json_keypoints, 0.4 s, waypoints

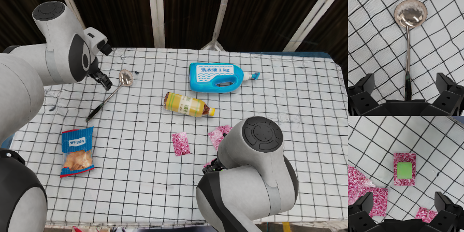R 347 -143 142, 0 0 -100, -56 83 0, 85. L 612 289 134, 3 -2 -100, -56 -83 0, 85. Camera 231 5 841, 35 1 -94, 6 -100 1
{"right": {"points": [346.7, -142.8, 262.2, 376.4, -185.8, 142.2, 317.1, -99.2, 142.3]}, "left": {"points": [608.4, 291.8, 254.0, 582.4, 245.9, 134.2, 641.2, 332.6, 134.0]}}

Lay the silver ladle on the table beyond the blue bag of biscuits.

{"right": {"points": [346.6, -142.8, 262.1, 376.3, -185.9, 142.0, 316.9, -99.3, 142.2]}, "left": {"points": [596.7, 291.2, 260.9, 567.6, 247.6, 140.8, 625.2, 335.4, 140.9]}}
